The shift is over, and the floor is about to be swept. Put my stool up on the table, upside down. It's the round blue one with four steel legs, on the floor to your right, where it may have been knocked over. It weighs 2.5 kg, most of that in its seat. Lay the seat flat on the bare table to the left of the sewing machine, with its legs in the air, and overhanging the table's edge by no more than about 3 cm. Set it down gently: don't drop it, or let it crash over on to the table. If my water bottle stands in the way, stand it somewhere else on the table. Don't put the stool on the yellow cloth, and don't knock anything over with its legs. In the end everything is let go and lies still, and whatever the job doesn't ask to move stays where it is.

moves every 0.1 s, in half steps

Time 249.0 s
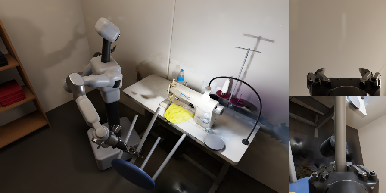C538 R495746412576565492551434445024e388649476 L414685742566435538464428440087e332741631

R495466485498500498490
R497468487
R497468487498500498490e490504508
R496468489e486510507
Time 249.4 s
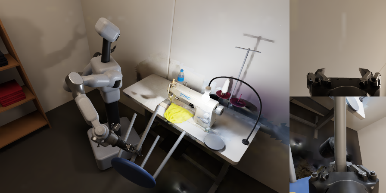C538 R495741411576565493552434446024e387649478 L414685742566435538464428440087e332741631

R496466489500500498490
R498466489
R498466489498500498490e490506506
R498468489498500498490e486514507
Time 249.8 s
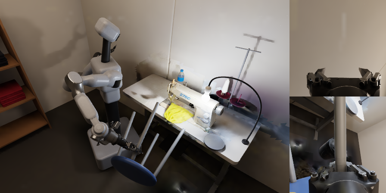C538 R496736412576565495553434447024e386649479 L414685742566435538464428440087e332741631

R499468487500500498490
R497468485
R499466487498500498490
R498464489e486512507
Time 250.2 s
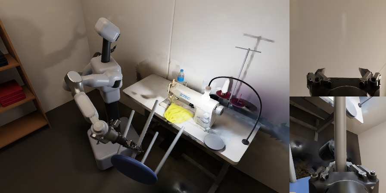C538 R496732412576565497555434449024e386649479 L414685742566435538464428440087e332741631

R498466491500500498490e484518507
R498466489
R498466489499502496490
R498464489
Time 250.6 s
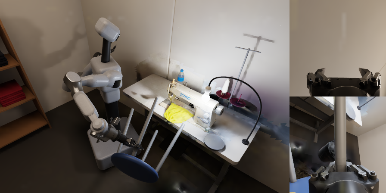C538 R497727413576565498555434449024e384651480 L414685742566435538464428440087e332741631

R498466491500500498490e489512504
R499468494e489520502
R500468490501502496490
R498468489
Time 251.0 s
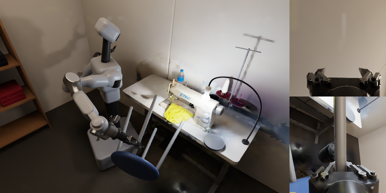C538 R498723413576565500556434450024e383652480 L414685742566435538464428440087e332741631

R498472491499502496490
R495476493e489518502
R497478493500500498490e487524501
R499478494
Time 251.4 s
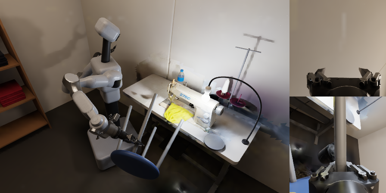C538 R497720414576565501557434451024e382654481 L414685742566435538464428440087e332741631

R500480490
R500480490
R498484491e492522500
R496486491e490528500
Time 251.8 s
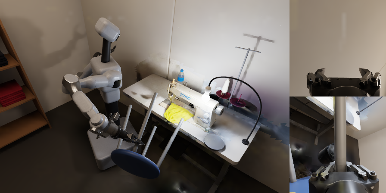C538 R498719414576565501557434451024e381656480 L414685742566435538464428440087e332741631

R498488489
R498488491
R498490491
R498492491
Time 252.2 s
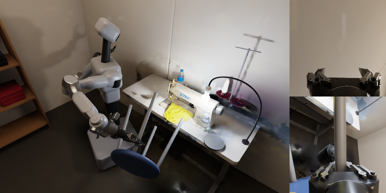C538 R498718414576565500557434451024e381658480 L414685742566435538464428440087e332741631

R498492491
R499494494
R498496498
hold
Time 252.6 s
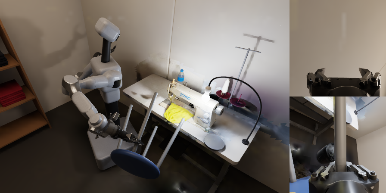C538 R498717413577564500556433451024e380658480 L414685742566435538464428440087e332741631

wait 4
R502498500
R502496502
R502496502e497520497
R502494502500498500490e495524497
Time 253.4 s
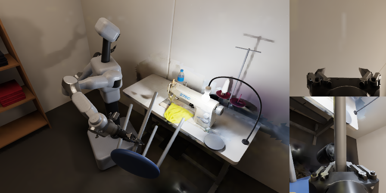C538 R498717413577564500556433450024e380659480 L414685742566435538464428440087e332741631

R502494502
R502492500
R502490500
R502488502500498500490
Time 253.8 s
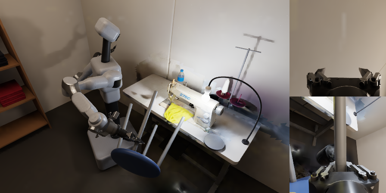C538 R498715414577564501556433451024e380661480 L414685742566435538464428440087e332741631

R502488502e499516496
R502486502e497520495
R504484501498498500490
R503484503
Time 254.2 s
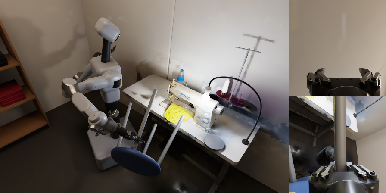C538 R498712414577564501556433452024e379663480 L414685742566435538464428440087e332741631

R503484503
R505482505500498500490
R505480507e501512496
R505480507500496500490e501516494
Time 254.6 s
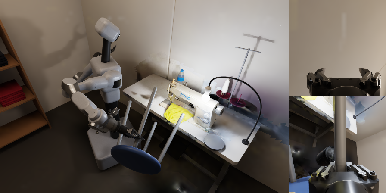C538 R499709416577564503557433452024e379662480 L414685742566435538464428440087e332741631

R505480505
R507480506
R507476508500498500490
R506478510
